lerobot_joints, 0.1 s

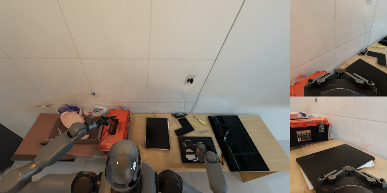R joints -109 31 62 94 50 10 -52, 389 -401 130, 68 64 -35, 69 -72 3, 0. L joints 130 1 -110 -130 -94 33 5, 463 138 370, 63 -63 -45, -71 -70 0, 0. Camera -126 -61 1269, 67 -3 -74, -2 -100 3
{"right_j1.pos": -109.2, "right_j2.pos": 31.2, "right_j3.pos": 62.5, "right_j4.pos": 94.0, "right_j5.pos": 50.1, "right_j6.pos": 9.6, "right_j7.pos": -52.0, "right_grip.pos": 0, "left_j1.pos": 130.0, "left_j2.pos": 1.1, "left_j3.pos": -109.9, "left_j4.pos": -129.5, "left_j5.pos": -93.7, "left_j6.pos": 33.0, "left_j7.pos": 4.8, "left_grip.pos": 0}

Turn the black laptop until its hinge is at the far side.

{"right_j1.pos": -100.6, "right_j2.pos": 25.8, "right_j3.pos": 51.8, "right_j4.pos": 88.5, "right_j5.pos": 49.8, "right_j6.pos": 13.2, "right_j7.pos": -51.7, "right_grip.pos": 0, "left_j1.pos": 130.0, "left_j2.pos": 12.6, "left_j3.pos": -110.0, "left_j4.pos": -131.4, "left_j5.pos": -102.1, "left_j6.pos": 34.3, "left_j7.pos": -6.1, "left_grip.pos": 0}
